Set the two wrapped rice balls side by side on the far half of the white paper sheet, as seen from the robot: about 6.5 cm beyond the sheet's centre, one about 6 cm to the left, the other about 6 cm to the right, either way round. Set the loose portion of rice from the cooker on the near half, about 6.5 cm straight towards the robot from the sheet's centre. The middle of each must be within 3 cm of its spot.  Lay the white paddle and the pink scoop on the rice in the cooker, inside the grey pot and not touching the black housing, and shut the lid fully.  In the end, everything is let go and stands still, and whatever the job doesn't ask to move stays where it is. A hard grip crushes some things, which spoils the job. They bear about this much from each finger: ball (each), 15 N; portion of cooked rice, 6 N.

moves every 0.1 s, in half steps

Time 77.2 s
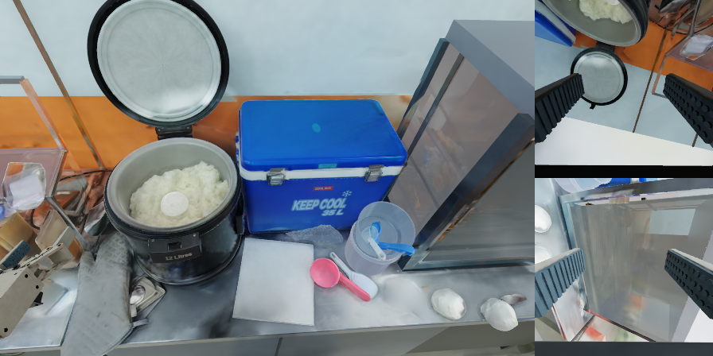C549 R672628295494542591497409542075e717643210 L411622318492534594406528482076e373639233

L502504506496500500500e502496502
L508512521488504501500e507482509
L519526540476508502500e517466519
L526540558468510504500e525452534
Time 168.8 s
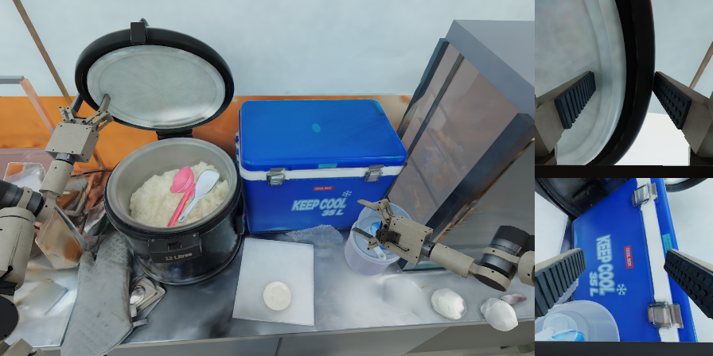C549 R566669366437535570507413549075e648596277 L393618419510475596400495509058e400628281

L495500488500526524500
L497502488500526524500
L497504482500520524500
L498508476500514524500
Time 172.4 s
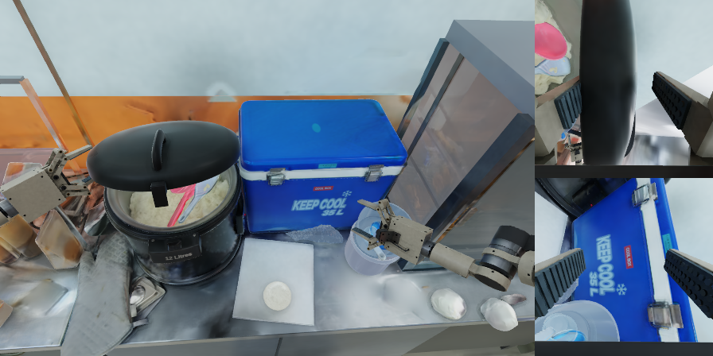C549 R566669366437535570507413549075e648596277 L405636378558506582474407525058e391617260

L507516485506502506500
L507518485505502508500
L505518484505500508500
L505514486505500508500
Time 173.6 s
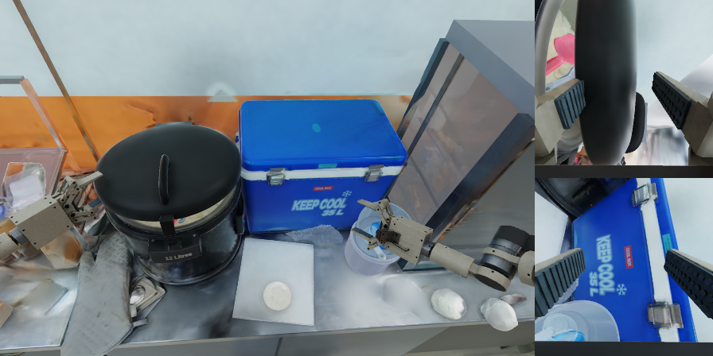C549 R566669366437535570507413549075e648596277 L408649369559506581492401513058e385619253

L503522490508502505500
L503518492506502504500
L503518492506502504500
L503522490506502504500
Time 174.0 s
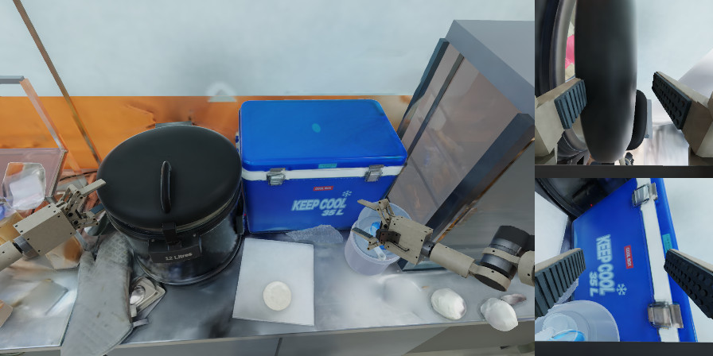C549 R566669366437535570507413549075e648596277 L409654367560505580497400508058e383621251

L503518492504500504500
L497506492
L493500489
L487500485
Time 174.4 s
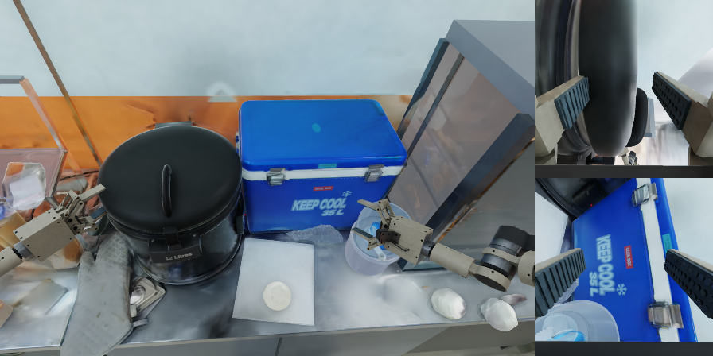C549 R566669366437535570507413549075e648596277 L408656365560505580498400507058e382622250

L483498481
L484498479
L484498479
L484498479
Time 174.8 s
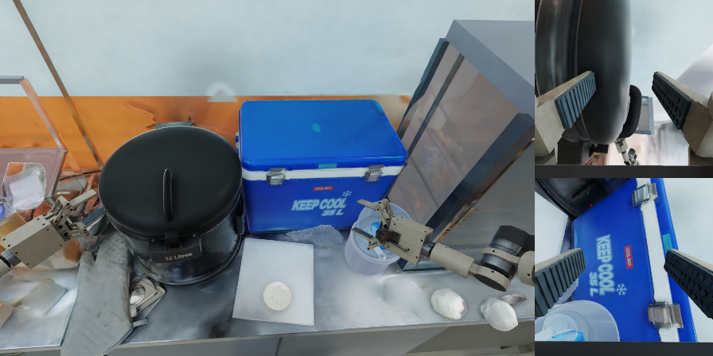C549 R566669366437535570507413549075e648596277 L404656360560505580498400507058e381622247

L483500481
L489500487
L491490489
L489482485
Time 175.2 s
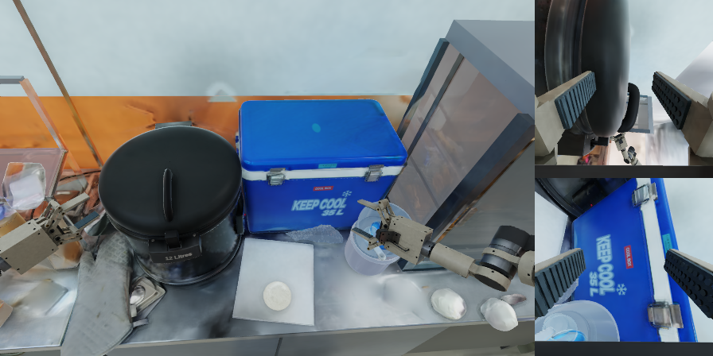C549 R566669366437535570507413549075e648596277 L402654357560504580498400507058e381621245

L487480485
L487480485
L487482485
L487480485
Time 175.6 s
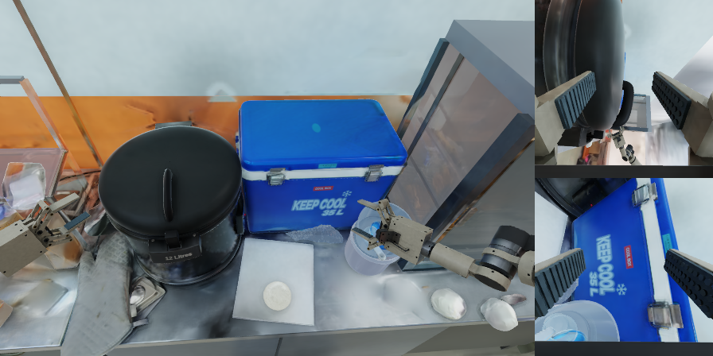C549 R566669366437535570507413549075e648596277 L399650354560504580498400507058e382619242

L489480485
L493488489
L496496498
L500500500
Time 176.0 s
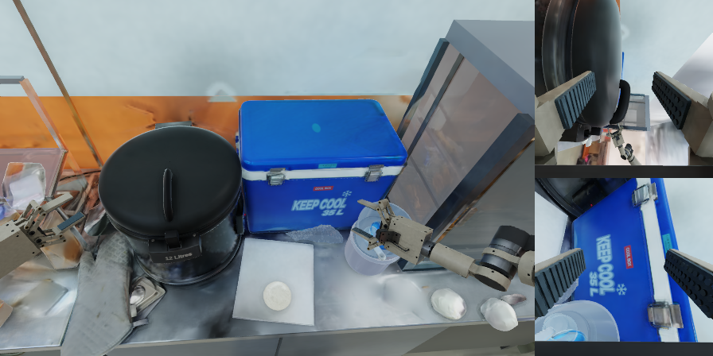C549 R566669366437535570507413549075e648596277 L398648352560504580498400507058e382618241

hold
hold
hold
R518502503498502504500e512500501
R565510509493506512500e540502503
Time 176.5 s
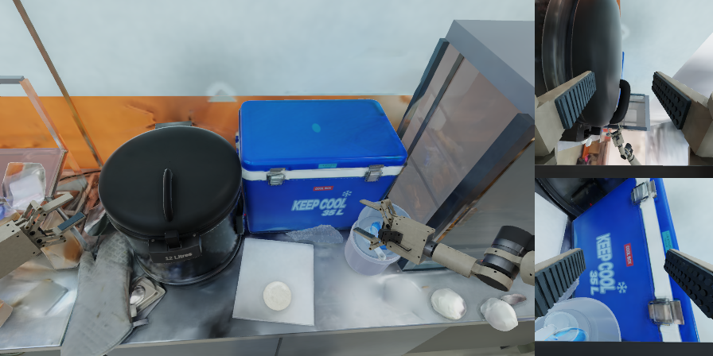C549 R569670366437534570510414550075e651596277 L398648352560504580498400507058e382618241

R616524505484512523500e576506506
R644540485473514536500e604514504
R644550455464512547500e618524499
R626552427460510553500e621534493
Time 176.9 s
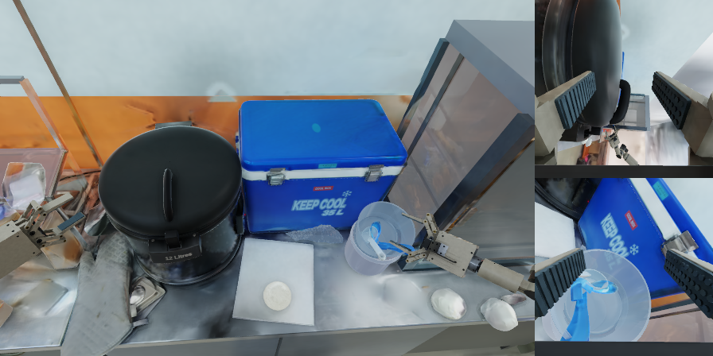C549 R597678360433530568537434565075e671600278 L398648352560505580498400507058e382618241

R591542413460506553500e607538488
R558526420464504547500e585534487
R530512448478502530500e551524488
R512504481491500511500e518510495
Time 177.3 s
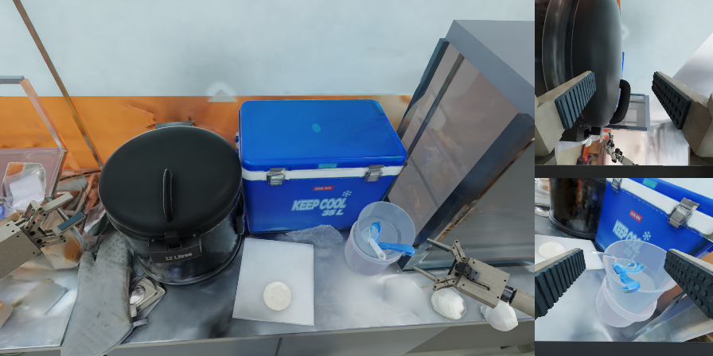C549 R608683346427524564553462576075e687606276 L398648352560505580498400507058e382618241

R502502496
hold
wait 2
R520524506492506499500e502504506
R571584514474520498500e504516522
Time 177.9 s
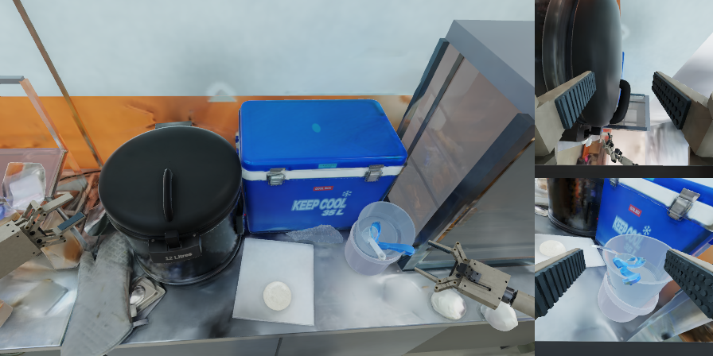C549 R613688346430528565557467575075e688607277 L398648352560505580498400507058e382618241

R630648510452534498500e509530541
R669686489440542497500e512540549
R679686462440544495500e514544547
R659654446448538494500e513540539
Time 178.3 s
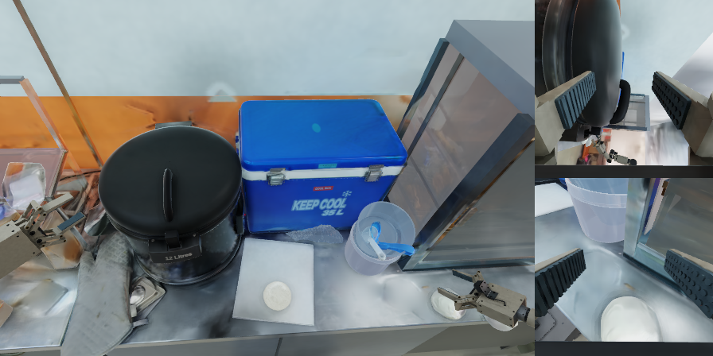C549 R647725342451557565578495563075e690615286 L398648352560505580498400507058e382618241

R602594456468524496500e508526523
R540534481488510499500e503512508
R508506495
hold
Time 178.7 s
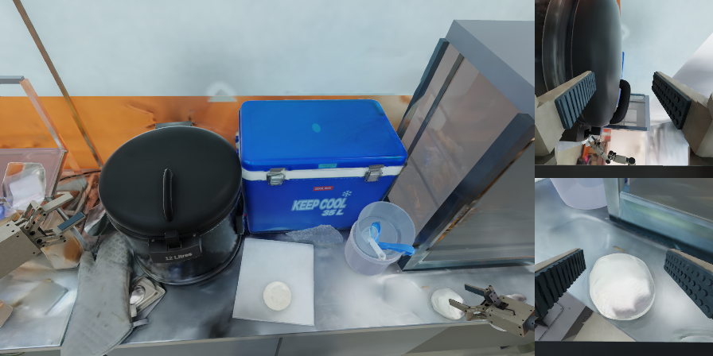C549 R656733338456564563582500557075e691618288 L398648352560505580498400507058e382618241

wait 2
R498512498
R498522496
R500522496
R500520496
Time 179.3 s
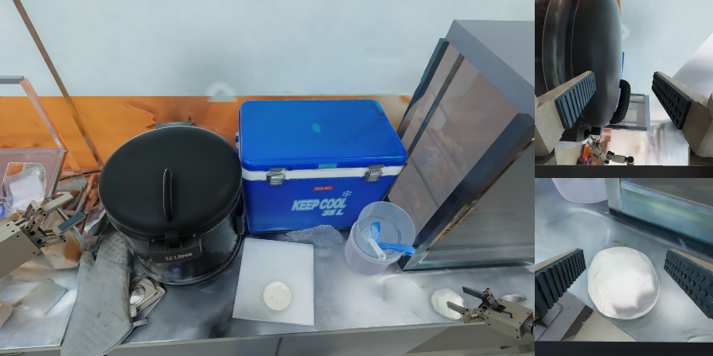C549 R656737337456564563582500557075e693621290 L398648352560505580498400507058e382618241

R498518496
R498516496
R500510498
R500510498
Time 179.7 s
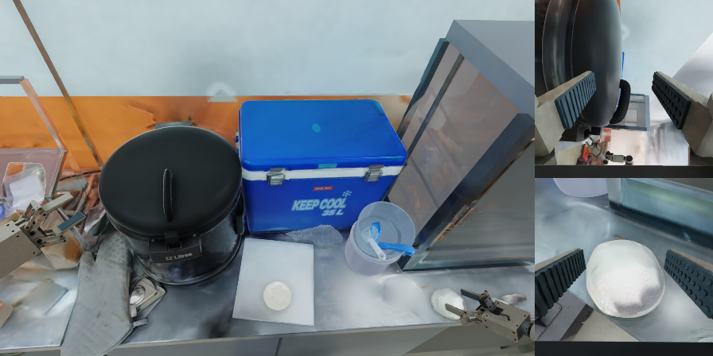C549 R656739337456564563582500557075e695625292 L398648352560505580498400507058e382618241

R500512500
R500512500
R500512500
R500510500
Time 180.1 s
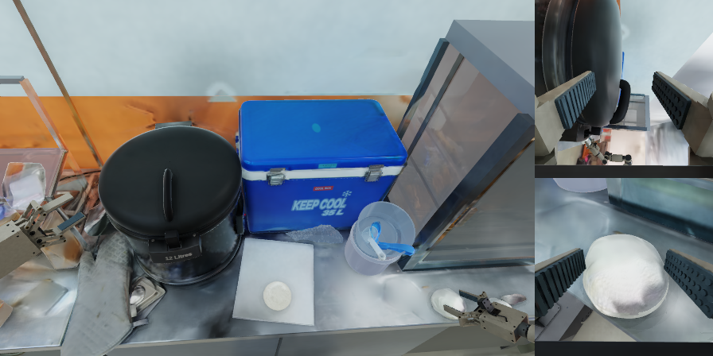C549 R656742337456564563582500557075e696627294 L398648352560505580498400507058e382618241

R500508500
R500508500
R500508500
R500506500
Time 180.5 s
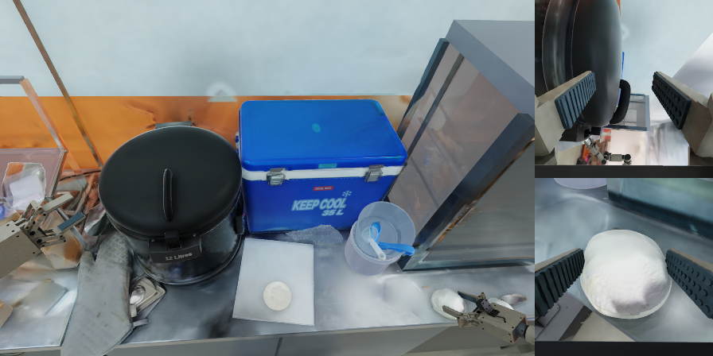C549 R656743337456564563582500557075e697629295 L398648352560505580498400507058e382618241

R500506500
R500506500
R500506500
R500504500
